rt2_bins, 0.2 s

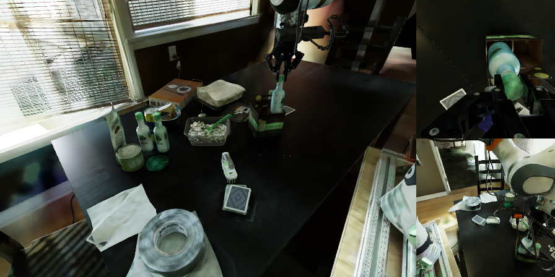R 453 -255 242, -3 0 -100, 74 67 -3, 26. Camera 186 498 531, 52 -62 -59, -78 -62 -4

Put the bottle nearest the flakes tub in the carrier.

0 128 128 123 127 129 127 255
